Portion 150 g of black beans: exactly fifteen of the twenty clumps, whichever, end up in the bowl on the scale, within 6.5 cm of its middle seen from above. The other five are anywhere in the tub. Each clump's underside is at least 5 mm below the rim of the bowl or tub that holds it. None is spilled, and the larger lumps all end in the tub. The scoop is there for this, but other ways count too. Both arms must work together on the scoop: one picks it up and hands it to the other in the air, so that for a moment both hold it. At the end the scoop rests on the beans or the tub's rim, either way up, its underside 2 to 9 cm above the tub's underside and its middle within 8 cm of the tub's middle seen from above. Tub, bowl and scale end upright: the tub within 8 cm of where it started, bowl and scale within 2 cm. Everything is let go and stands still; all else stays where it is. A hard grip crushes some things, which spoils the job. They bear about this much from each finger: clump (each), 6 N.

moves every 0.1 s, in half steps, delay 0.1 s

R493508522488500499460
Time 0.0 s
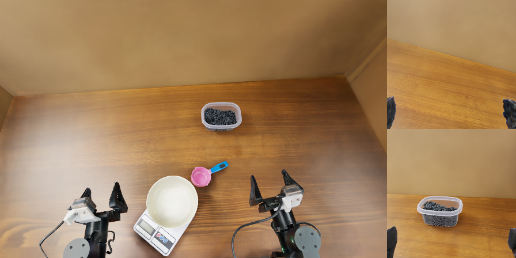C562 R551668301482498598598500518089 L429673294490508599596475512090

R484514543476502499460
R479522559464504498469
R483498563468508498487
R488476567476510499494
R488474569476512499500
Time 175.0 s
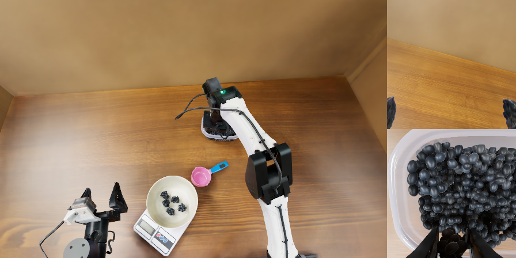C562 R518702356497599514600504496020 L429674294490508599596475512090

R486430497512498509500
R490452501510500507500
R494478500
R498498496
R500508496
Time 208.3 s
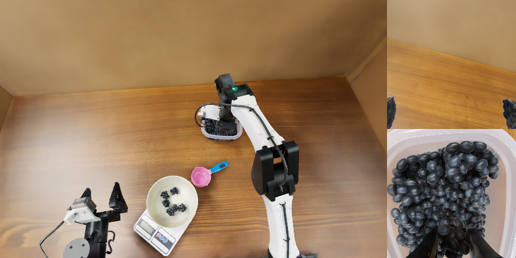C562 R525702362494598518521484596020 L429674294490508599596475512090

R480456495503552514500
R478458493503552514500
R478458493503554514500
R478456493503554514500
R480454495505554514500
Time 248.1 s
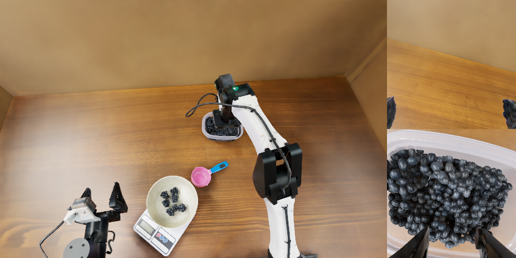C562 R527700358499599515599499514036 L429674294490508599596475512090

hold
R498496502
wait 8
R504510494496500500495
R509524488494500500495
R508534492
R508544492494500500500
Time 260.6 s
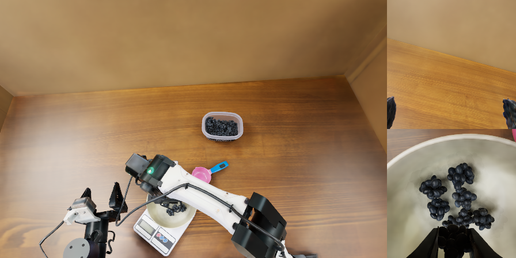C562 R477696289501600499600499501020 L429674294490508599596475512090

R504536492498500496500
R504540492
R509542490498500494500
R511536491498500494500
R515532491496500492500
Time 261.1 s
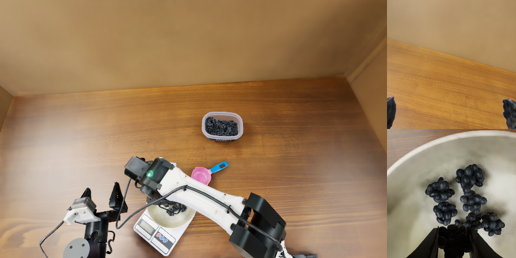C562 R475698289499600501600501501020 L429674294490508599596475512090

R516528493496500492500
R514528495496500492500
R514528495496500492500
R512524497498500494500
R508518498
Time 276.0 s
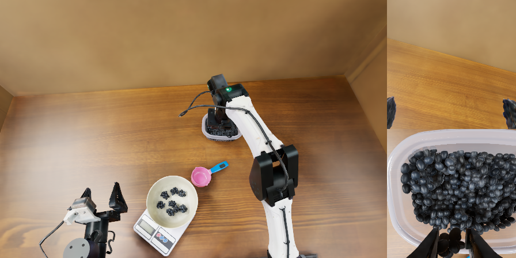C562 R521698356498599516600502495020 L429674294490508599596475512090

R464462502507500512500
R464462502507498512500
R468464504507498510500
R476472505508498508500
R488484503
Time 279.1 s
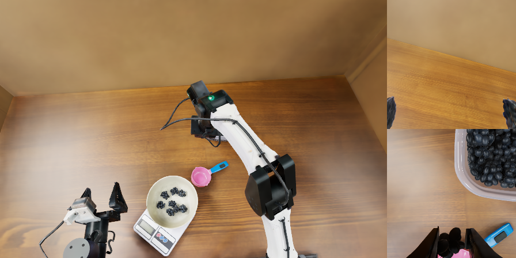C562 R505691343493599514600507499020 L429674294490508599596475512090

R478476433496506494500
R480474431496506494500
R480476433496506494500
R482478433496506494500
R482480433496506492500
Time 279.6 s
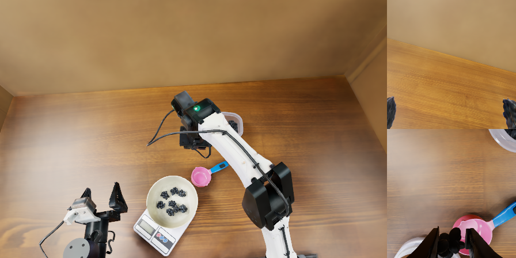C562 R496688331494599510600506499020 L429674294490508599596475512090

R482482433496506492500
R482484433496506492500
R482486433496506494500
R483486435496506494500
R483486435496506494500
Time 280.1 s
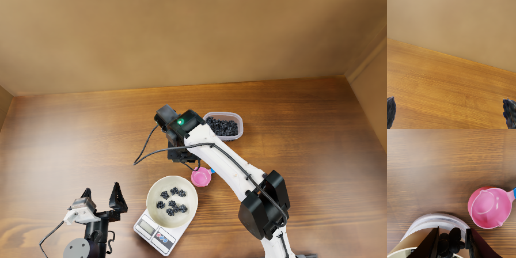C562 R489688318496600506600504500020 L429674294490508599596475512090

R482486433496504494500
R482488431494504494500
R482488431494504494500
R486494429492506492500
R488498429492506492500
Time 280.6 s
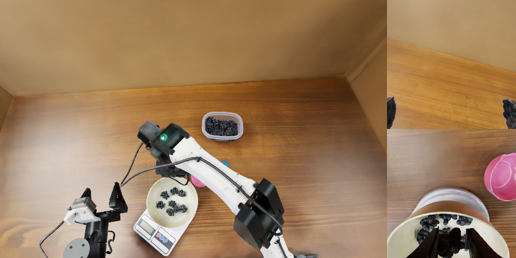C562 R482687306499600502600501501020 L429674294490508599596475512090

R494514434492506492500
R499530436493506490500
R505540448494506492500
R502536464498506496500
R505530474498506496500
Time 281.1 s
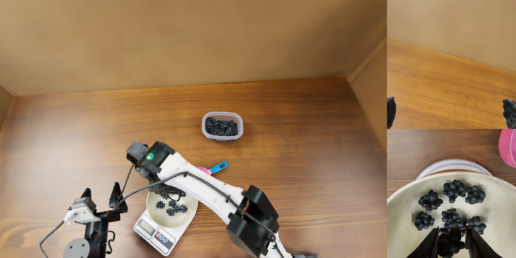C562 R478695294505600497600495500020 L429674294490508599596475512090

R503520482500504500500
R501518486
R501514486502502500500
R501512488
R503512488502502500500
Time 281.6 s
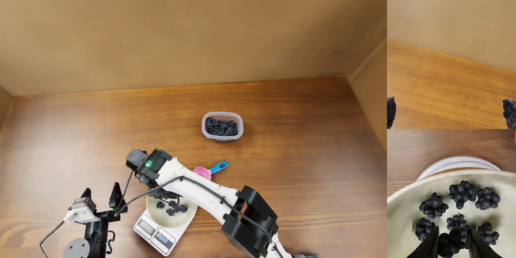C562 R476699293503600498600497499020 L429674294490508599596475512090

R503514488
R505514488500502500500
R505508490
R509506488
R511502489
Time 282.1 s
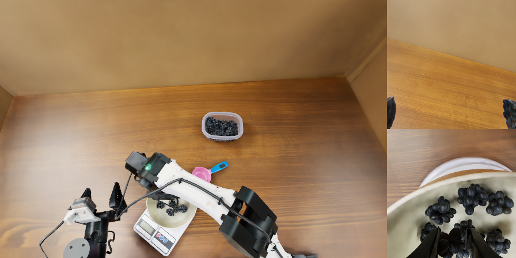C562 R475701293501600499600499499020 L429674294490508599596475512090

R511502489
R511500491
R511500491
R506496492
R504492494
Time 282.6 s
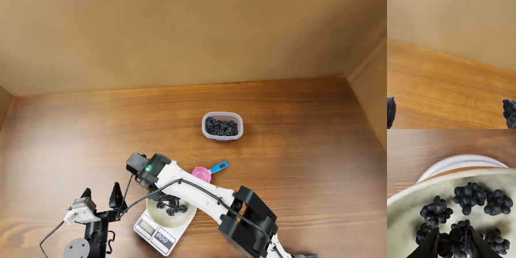C562 R476703292502600498600498499020 L429674294490508599596475512090

R502490498
R502492500
hold
hold
hold
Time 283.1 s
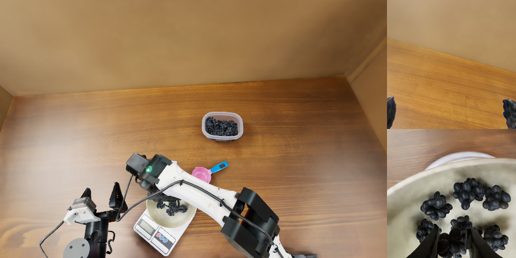C562 R476701292502600499600498498020 L429674294490508599596475512090

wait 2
R496498506502500502517
R489494509504500504517
R487472513506500506509
R483452517506500508500
R481430521508500508500
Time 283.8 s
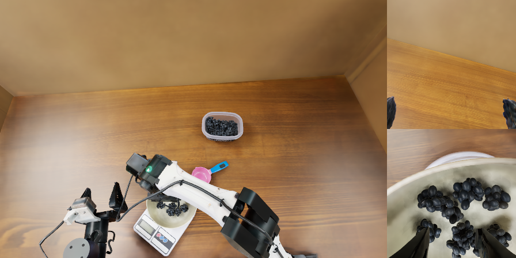C562 R476701292502600499600498498036 L429674294490508599596475512090

R483418523507500510500
R489418523508500508500
R497422524506500506500
R510428533504500502500
R524436539
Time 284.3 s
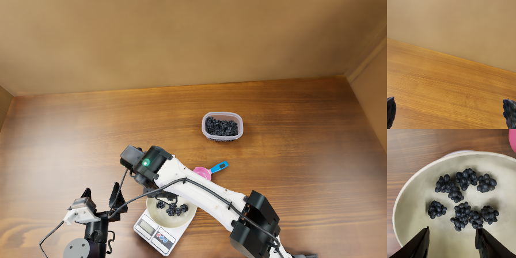C562 R475686292501600499600499498036 L429674294490508599596475512090

R535458554504500500500
R545474562
R542482568508496502500
R540484572512496503500
R540484572514494505500
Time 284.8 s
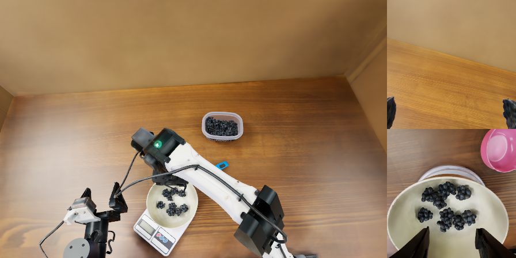C562 R483683300502600499600498495036 L429674294490508599596475512090

R540486574514494505500
R544490574512494503500
R546496571510494501500
R544500572510494501500
R542502572512494503500
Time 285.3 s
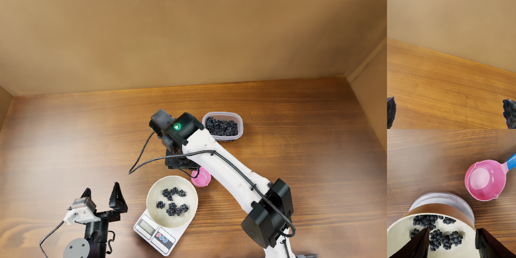C562 R490681312498600504600502495036 L429674294490508599596475512090

R544504572512494503500
R546508569510494501500
R549510567508494498500
R547514567508496498500
R544518568508496498500
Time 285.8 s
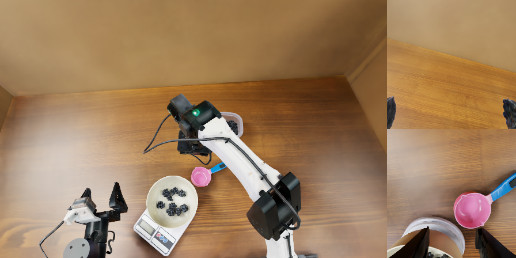C562 R498681325495599510600506494036 L429674294490508599596475512090

R542524568506496498500
R542530570506494498500
R542536572506494498500
R540538574506494500500
R540538572504496500500
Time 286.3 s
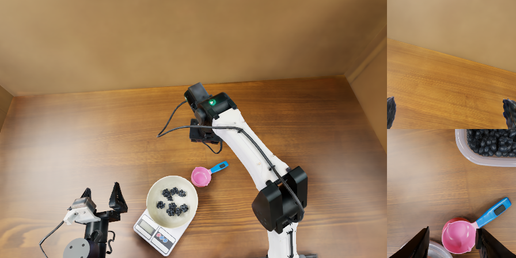C562 R506682337492598516599509494036 L429674294490508599596475512090

R538538572504496500500
R534536574504494502500
R534530576506494504500
R534526578508494504500
R534528576508494504500
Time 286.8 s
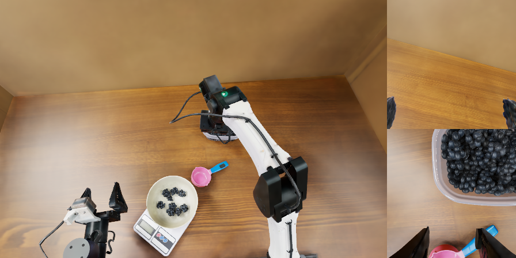C562 R514687348492598520599509494036 L429674294490508599596475512090

R534530574506494504500
R531540566504494504500
R525542559504496504500
R520542547502496504500
R510538543502494504500
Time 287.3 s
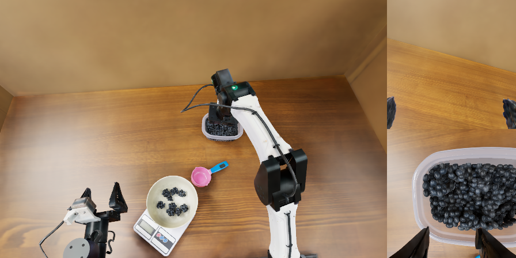C562 R521692359490597524599511494036 L429674294490508599596475512090

R504534538504494502500
R502532536504496502500
R502532532
R502534530
R504534532502496502500
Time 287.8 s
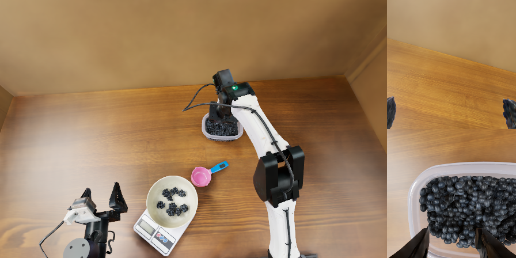C562 R520695363489596525599512495036 L429674294490508599596475512090

R504532532
R505528528
R507526522
R507524520
R507518520
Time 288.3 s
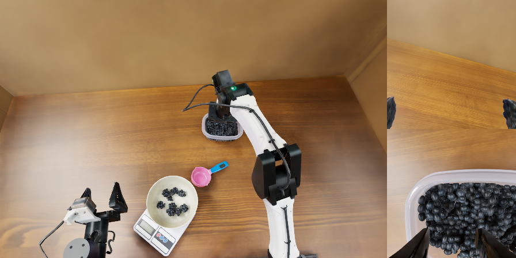C562 R520697364489596526599513495036 L429674294490508599596475512090

R507516520
R507518520
R505516516
R502512508
R498502504
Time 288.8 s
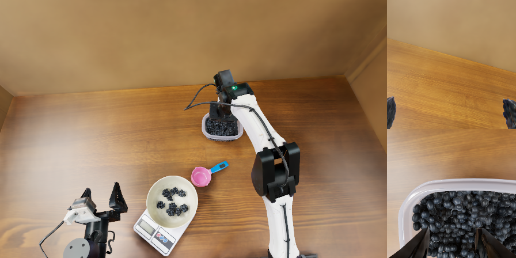C562 R521700366488596526599513496036 L429674294490508599596475512090

R498498502
R498498502
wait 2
R504514498498502500496
R506528496496502498500
R506540496
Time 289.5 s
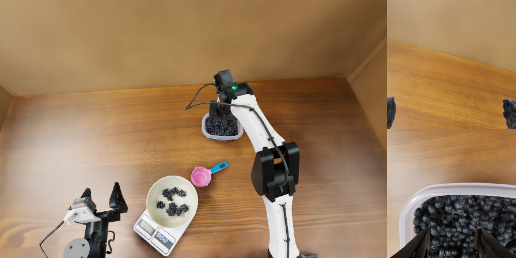C562 R521699368488595527599514497034 L429674294490508599596475512090

R504552496492502498500
R496558492492500498500
R489556489492498498500
R491544483490498497500
R495544484490500497500
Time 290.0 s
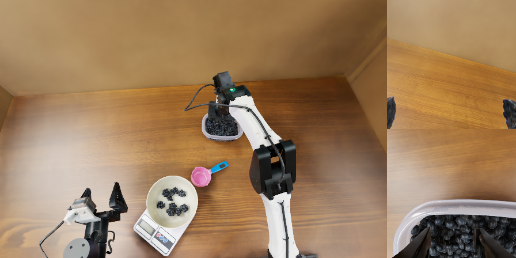C562 R520704370487595529599514497033 L429674294490508599596475512090

R497544488492500498500
R495536488494500498500
R497538486492500498500
R497540484492500498500
R495542484492500498500
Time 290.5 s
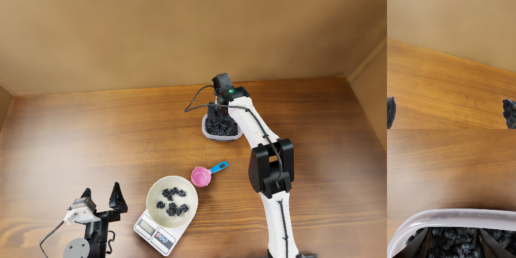C562 R520707372487595529599515497033 L429674294490508599596475512090

R495544484492500498500
R495546484490500497500
R497546486490500497500
R497546488492500498500
R497546486492500498500
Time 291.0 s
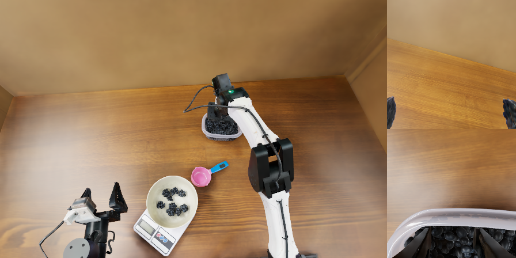C562 R519707372487594530599515497033 L429674294490508599596475512090

R499544484490500497500
R499542480490500497500
R499540480490500497500
R499542480488500497500
R499536480490500497500
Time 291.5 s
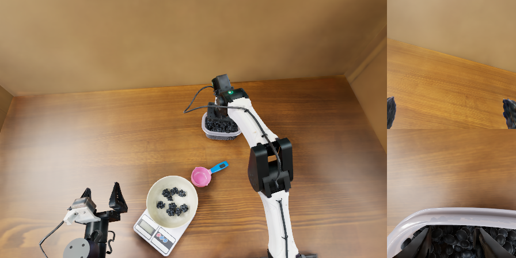C562 R519709373487594530599515497033 L429674294490508599596475512090

R499528484492500498500
R497514488
R496500498
R496498498
R496498498
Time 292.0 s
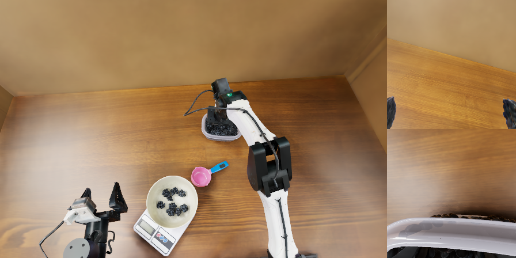C562 R520713371487596527599514497033 L429674294490508599596475512090

R496498498
R496498498
hold
hold
hold
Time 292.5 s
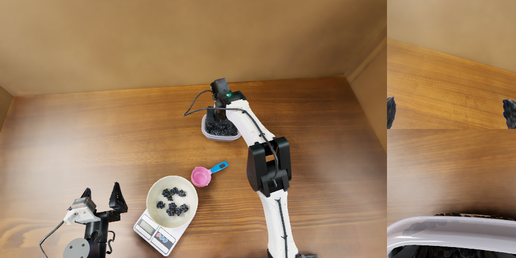C562 R519713371487596527599514497032 L429674294490508599596475512090

hold
R502498500500502500495
R502498500500502500495
R502498500500500500495
R502498500500500500495
R502498500500500500495
R502496500500500500495
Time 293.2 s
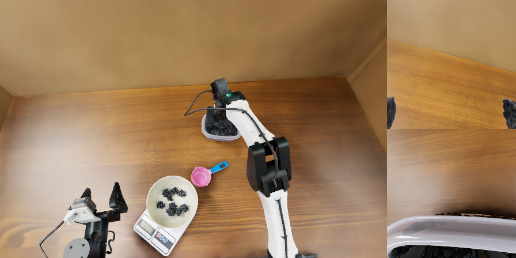C562 R519713370487596526599514497024 L429674294490508599596475512090

hold
R502496502
R502496502
R502496502
R500496502
R500496504
R500496504
R500496504
R500496504
R500496504
R500496504
R500496504
R500496504
R500496504
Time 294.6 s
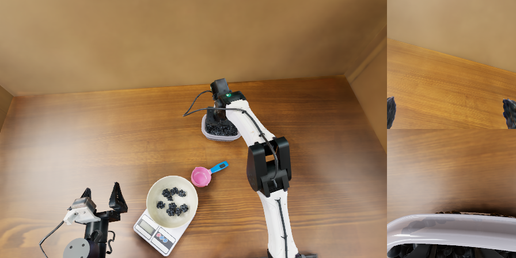C562 R519714370487596526599514497021 L429674294490508599596475512090

R500496504
R500496504
R500498504
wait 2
R500490502
R500482504504500500500
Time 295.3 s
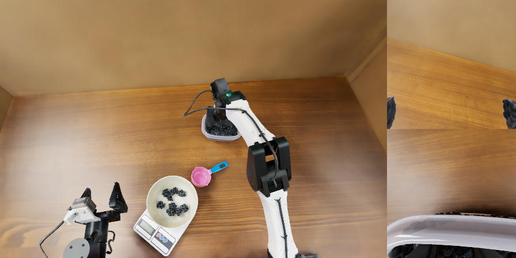C562 R519713370487596526599514497021 L429674294490508599596475512090

R500472506506500502500
R500464504508500502500
R497448512514500503500
R497432516518500505500
R493412520520500505500
R493394520522500507500
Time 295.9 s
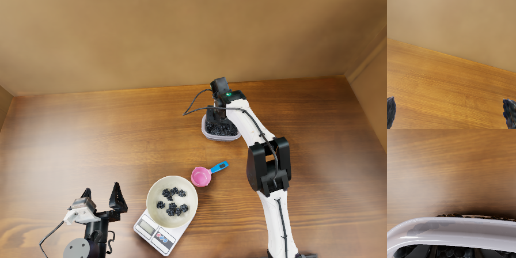C562 R519712371487595527599515497021 L429674294490508599596475512090

R490386503518500503500
R489384485512500501500
R486392465506500498500
R486410459502500496500
R490430469
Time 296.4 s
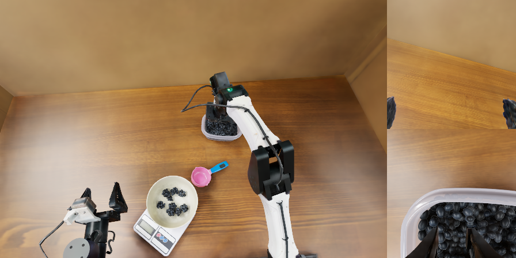C562 R517702367487596526599514498021 L429674294490508599596475512090

R495442474504504496500
R501446472502504496500
R504450470500504494500
R501452474502502496500
R501452478502502496500
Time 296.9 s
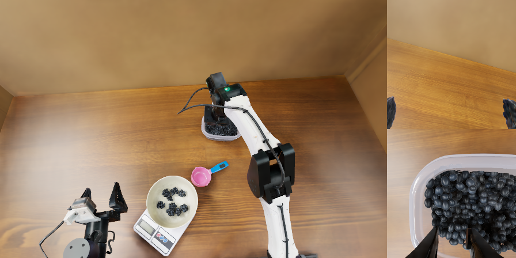C562 R517700361491597520599510497021 L429674294490508599596475512090

R501452480
R501450482504502498500
R501448482506502498500
R501452484506502498500
R501452490508502498500
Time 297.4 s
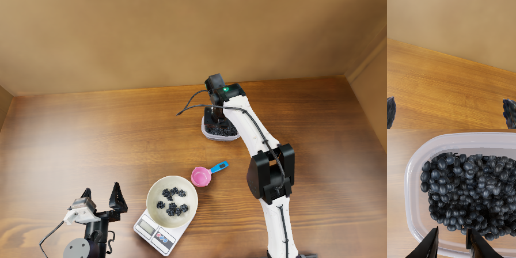C562 R517699358493598516600508497021 L429674294490508599596475512090

R500456492508502498500
R500460494508502500500
R500458494508502500500
R500460494508502500500
R500466494506502500500
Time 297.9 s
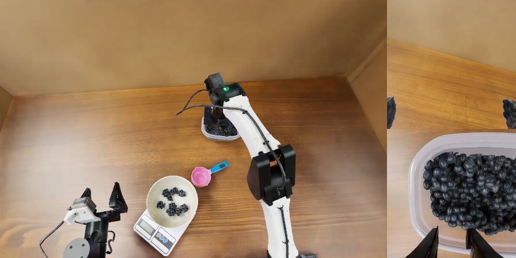C562 R517696357493598518600508496021 L429674294490508599596475512090

R502482492
R502504492
R502514494
R502512496
R500508500
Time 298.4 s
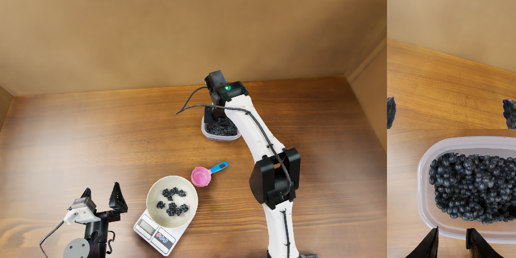C562 R517692357493598520600508496021 L429674294490508599596475512090

R500508500
R500506500
R500506500
R500506500
R500506500
R500506500
R500506500
R500506500
R500506500
R500506500
R500506500
R500506500
R500506500
R500506500
R504506504500482496516
R508506506502468492516
R511504511503454490509
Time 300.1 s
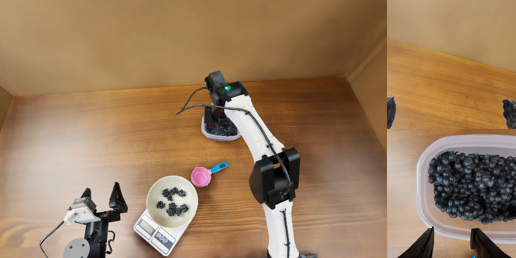C562 R517693356493598519600507498032 L429674294490508599596475512090

R513498513505448488500
R515494519507444490500
R513486523511442491500
R517482525511442491500
R519482525511442491500
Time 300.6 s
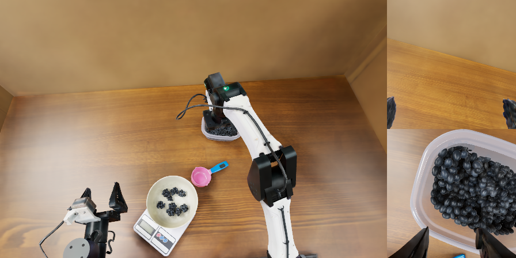C562 R518696356494599516595501530036 L429674294490508599596475512090

R521486525509442490500
R523488523509442490500
R521486525509442490500
R521486523509442490500
R519486525511442491500
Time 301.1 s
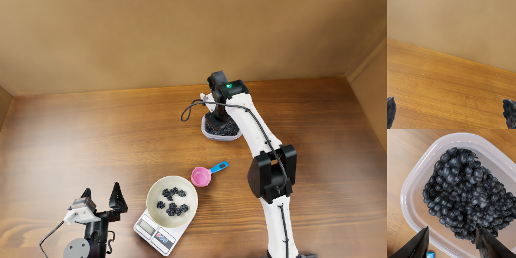C562 R520696358495599515580495560036 L429674294490508599596475512090

R521486523509442490500
R523486523509442490500
R523488523509442490500
R523488523509442490500
R521490521509442490500
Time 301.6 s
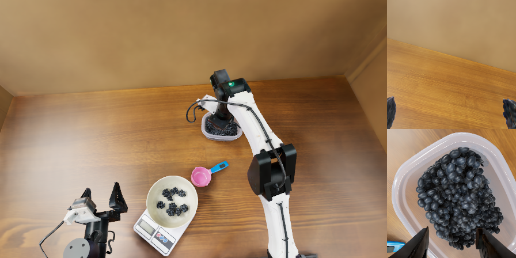C562 R522697359496599514554490584036 L429674294490508599596475512090

R521492519507442490500
R523492515505442488500
R521496519506456492500
R519498523508470496500
R517500523508480498500
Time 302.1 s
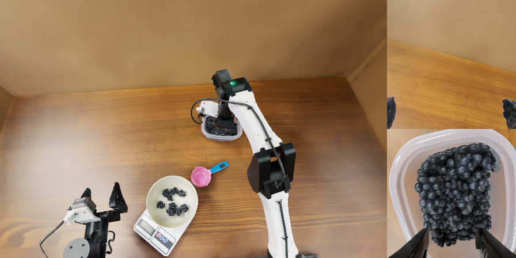C562 R525698359497599512522489597036 L429674294490508599596475512090

R517506523508486498500
R515512521506488498500
R515512513502492498500
R515508511
R515504511
